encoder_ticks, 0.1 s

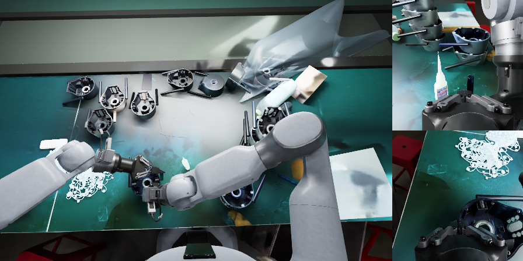R joints -152 -82 91 114 86 -26 15, 251 218 46, 5 61 -79, 99 5 10, 5. L joints 137 15 -78 -109 -52 -8 49, 331 127 132, -8 -81 -58, -100 9 1, 0. Camera 186 4 867, 40 -1 -92, -3 -100 0
316,1118,3082,3341,3026,1747,2223,5,3609,2215,1156,812,1451,1958,2611,0

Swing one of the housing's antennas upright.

316,1118,3082,3341,3026,1747,2223,0,3612,2185,1165,881,1461,1900,2673,0
